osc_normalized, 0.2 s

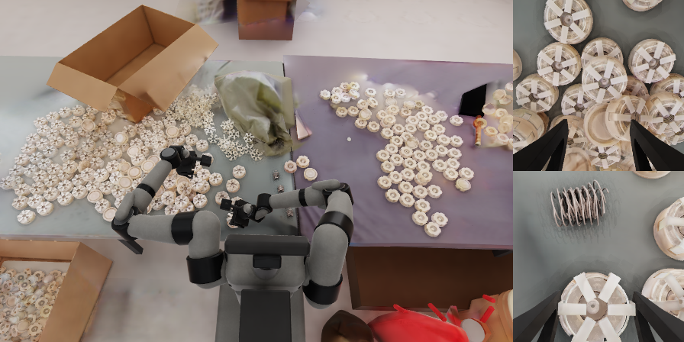R 303 135 39, 9 57 -82, 99 -15 1, 59. L 470 324 136, 0 -9 -100, -100 4 0, 51. Camera -188 19 1233, 52 1 -85, 3 -100 0

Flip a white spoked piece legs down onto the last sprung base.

[0.003, 0.002, -0.011, 0.000, 0.000, 0.000, -0.21, 0.000, 0.000, 0.000, 0.000, 0.000, 0.000, -0.14]
